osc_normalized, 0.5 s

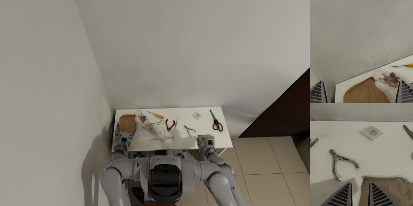R 340 -300 52, 74 9 -66, 11 -99 -1, 28. L 360 249 193, 92 -3 -38, -14 -95 -28, 119. Camera -190 46 1340, 55 1 -83, 3 -100 1

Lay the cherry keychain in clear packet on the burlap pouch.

[0.189, 0.668, 0.119, 0.002, -0.012, 0.244, 0.28, 0.000, 0.000, 0.000, 0.000, 0.000, 0.000, -0.98]
